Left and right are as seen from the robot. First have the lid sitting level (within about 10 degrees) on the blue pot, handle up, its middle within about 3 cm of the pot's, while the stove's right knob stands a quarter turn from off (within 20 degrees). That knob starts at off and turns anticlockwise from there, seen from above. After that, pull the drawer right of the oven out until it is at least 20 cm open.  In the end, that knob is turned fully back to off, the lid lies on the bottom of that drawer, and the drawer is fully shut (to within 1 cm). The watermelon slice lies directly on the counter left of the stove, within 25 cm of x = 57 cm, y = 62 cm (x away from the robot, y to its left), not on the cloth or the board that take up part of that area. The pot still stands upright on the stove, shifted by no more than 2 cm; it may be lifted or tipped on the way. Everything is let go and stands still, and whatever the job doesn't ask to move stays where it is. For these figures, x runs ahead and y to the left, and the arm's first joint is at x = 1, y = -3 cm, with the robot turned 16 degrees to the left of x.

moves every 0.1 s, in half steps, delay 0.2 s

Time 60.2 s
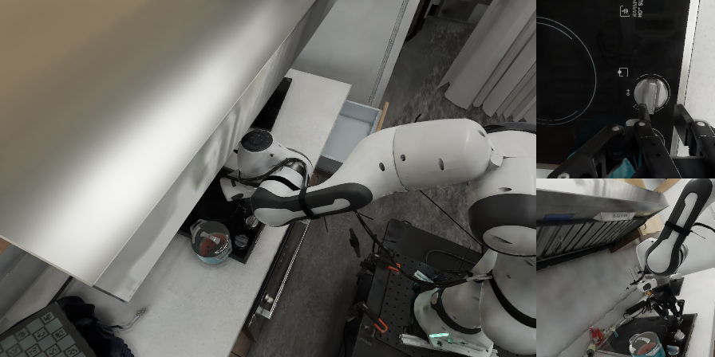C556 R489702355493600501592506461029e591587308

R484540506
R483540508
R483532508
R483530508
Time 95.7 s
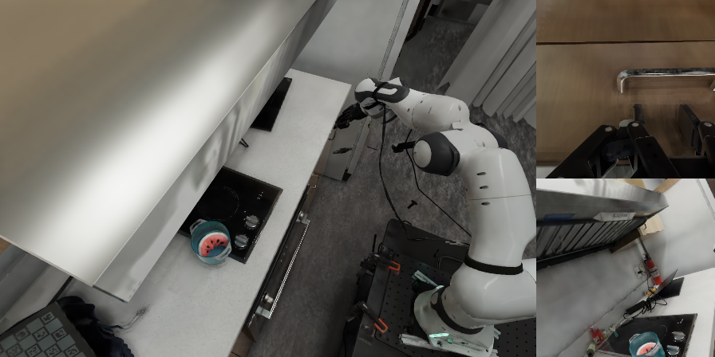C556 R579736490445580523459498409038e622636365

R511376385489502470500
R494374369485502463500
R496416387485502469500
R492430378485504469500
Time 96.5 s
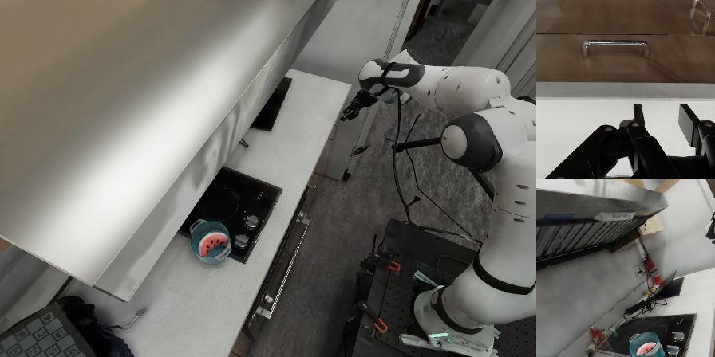C556 R579706470460590518460500408038e617604349

R494476403491504479500
R494480408491504479500
R494480408491506479500
R488476402491506477500
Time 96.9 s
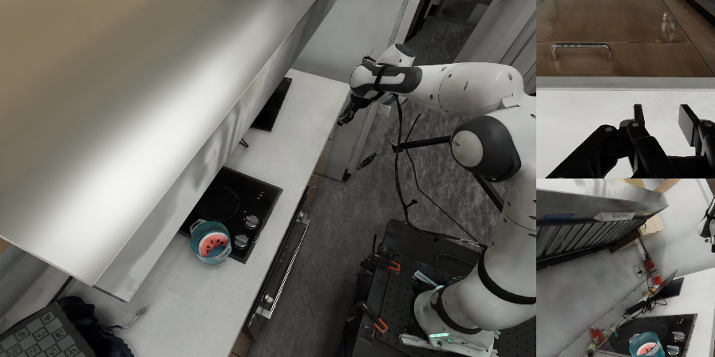C556 R572700456469594513460499408038e614595339

R490480419494504482500
R486476416494504482500
R487474412493504480500
R485472405493506478500
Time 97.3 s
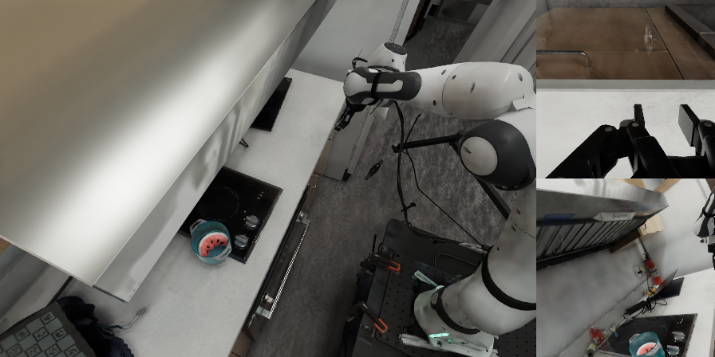C556 R567696445477597509460499408038e612590331

R489476423494506482500
R485476422494504482500
R485476420494504482500
R481476413495504478500
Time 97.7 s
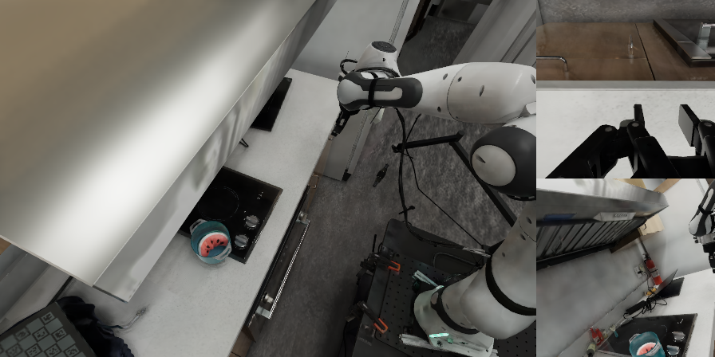C556 R562692434485599505460498408038e611586325

R485480428496504483500
R479482427498504485500
R476484424498504485500
R472484416498504485500
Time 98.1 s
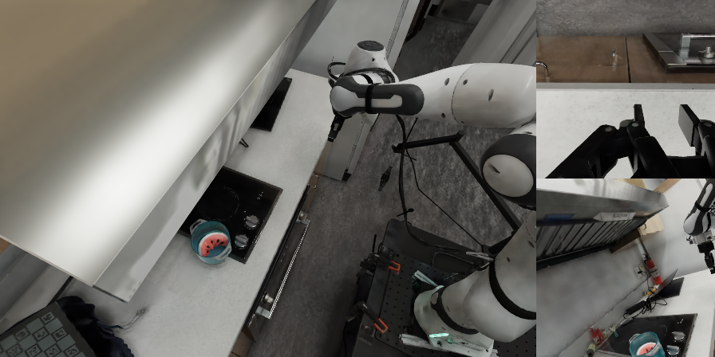C556 R557689425491600502460498408038e611584321

R476488430499504487500
R470488431501504496500
R466490430505502503500
R460490422506502508500
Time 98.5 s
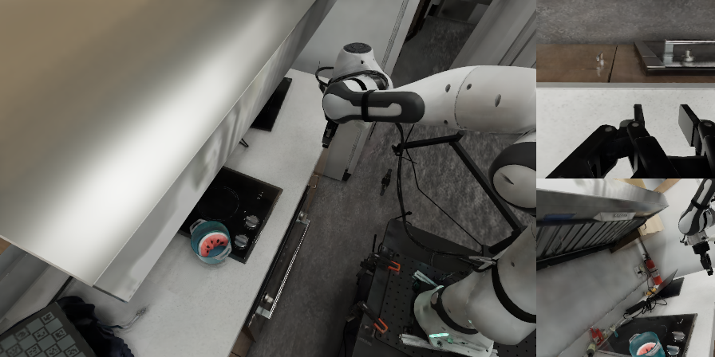C556 R551686415496600500460498408038e611582317

R467492434508502508500
R459496434510502511500
R451498432511502515500
R440502427510504517500
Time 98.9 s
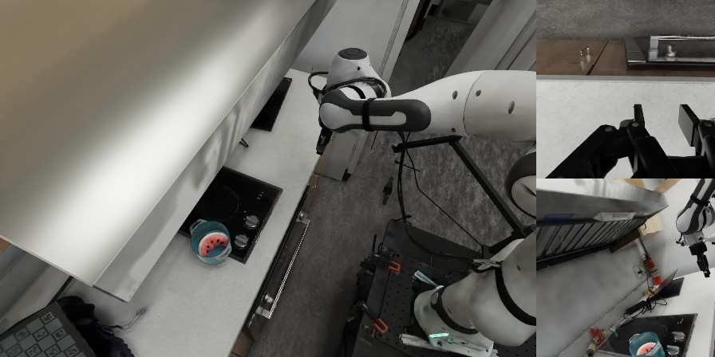C556 R544684405494600500461498408038e612580311

R454502439509504515500
R452502436509504515500
R448502435508504517500
R440502429510502519500
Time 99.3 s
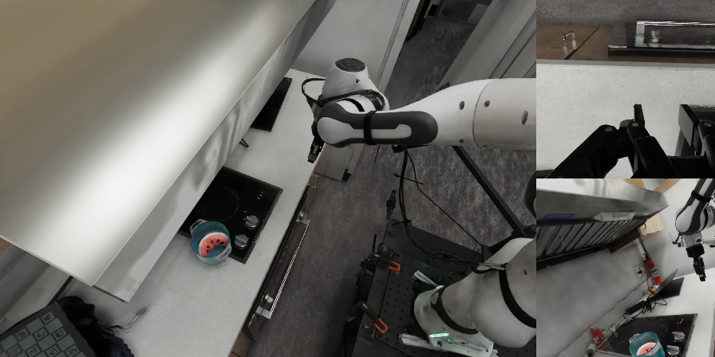C556 R537684397488599503462498407038e614578307

R453502441509502515500
R452502438509504515500
R450500438508504517500
R441500431510504519500
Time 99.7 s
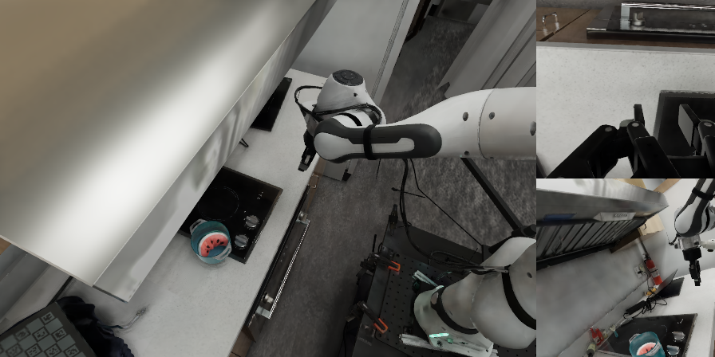C556 R528684389482598505463498407038e615577304

R455500443508504517500
R454500439508504517500
R450500438508504517500
R443500430508502518500
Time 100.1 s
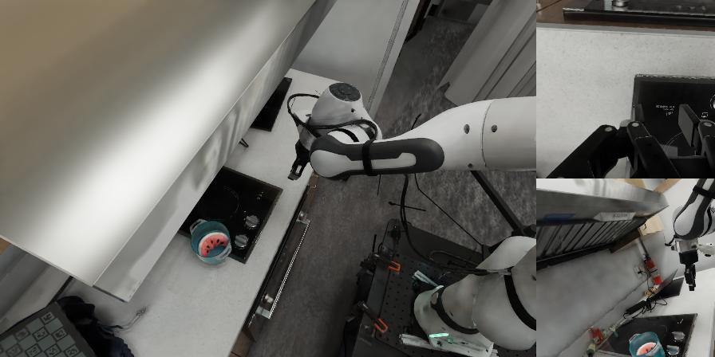C556 R518684380474596508464498407038e616577300

R455500441507502514500
R453500441507502514500
R451498440508504517500
R442498434508504518500
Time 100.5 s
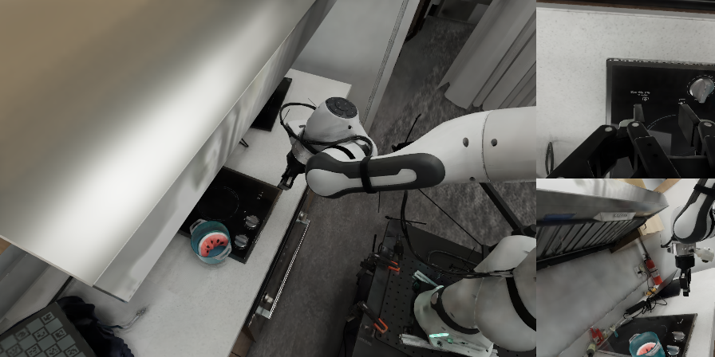C556 R510684371468594510466498406038e615576298

R455500443506504516500
R455500441506502516500
R451500440506502516500
R442500434508502518500
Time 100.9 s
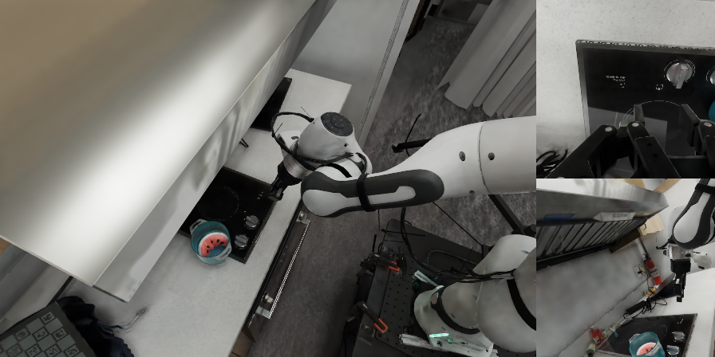C556 R501683363462592512466498406038e614576297

R454502445506504516500
R450504444506504516500
R446506445506504516500
R437508439508502518500
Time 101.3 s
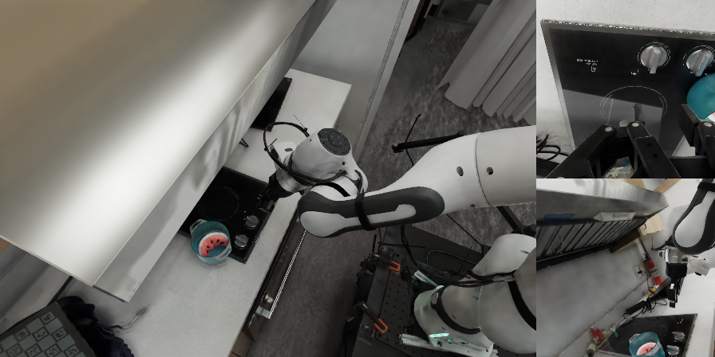C556 R493682354456589514467498406038e613576295

R447510449507502514500
R445512447507500514500
R441510446506500516500
R433508438508500518500
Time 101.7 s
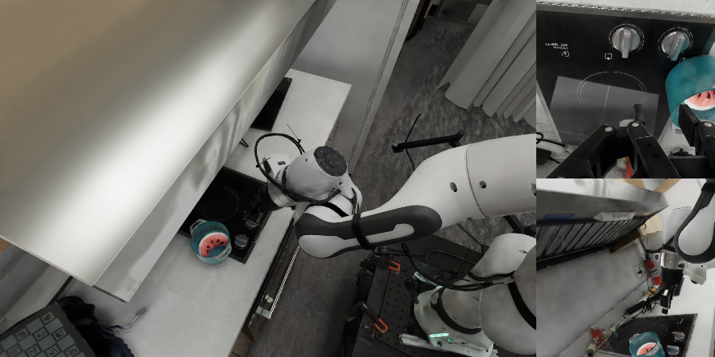C556 R485682345450585516468498405038e611577295

R445508449506500516500
R442508444504500516500
R438506445504500516500
R426504440506500518500
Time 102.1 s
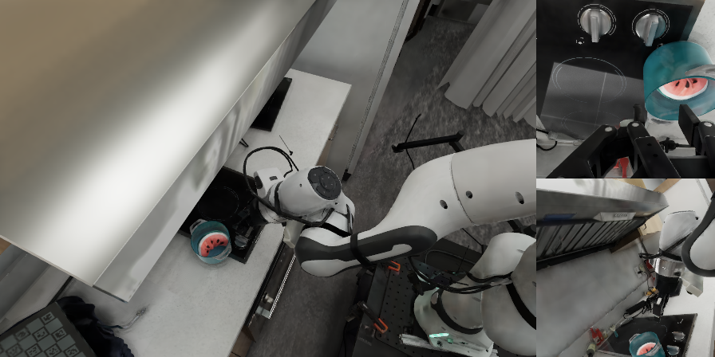C556 R477682337445581518469499405038e607578295

R436506451504500516500
R433508446504500517500
R431510447504498517500
R431508445504498517500
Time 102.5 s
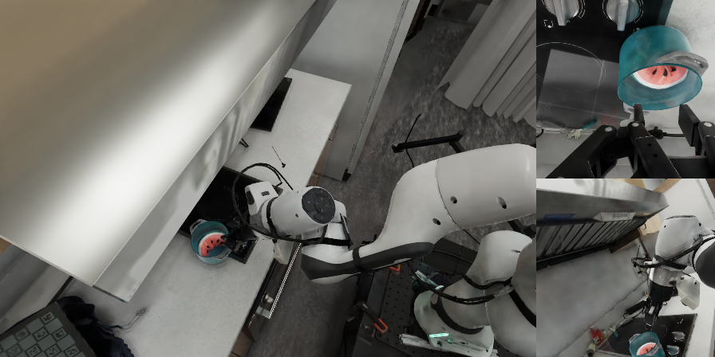C556 R470682329440577520469500405038e602579295

R435510446502496515500
R447508458501496513500
R458516469501496511500
R470522478503496511500
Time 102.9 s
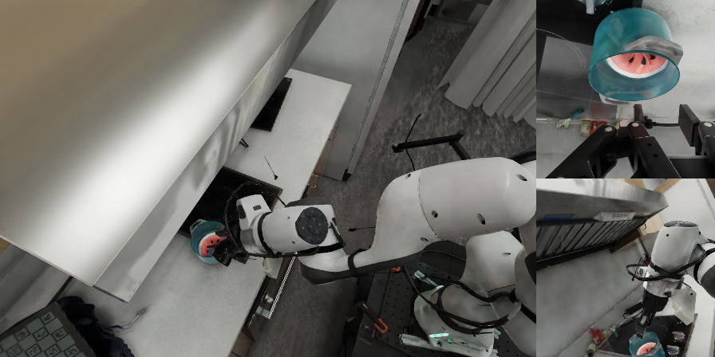C556 R462682322435573521469500405038e596582291

R477528484503496511500
R480528482501496511500
R480526481502496509500
R482524483502496509500
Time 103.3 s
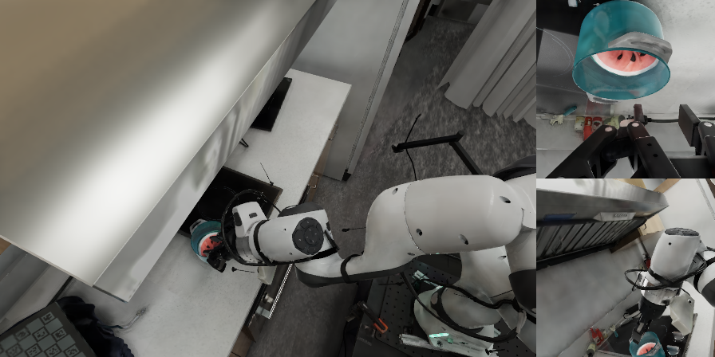C556 R460684321433571522469500405038e592584287

R482520483502498509500
R484518483502498509500
R486512484500498508500
R487508486500498508500
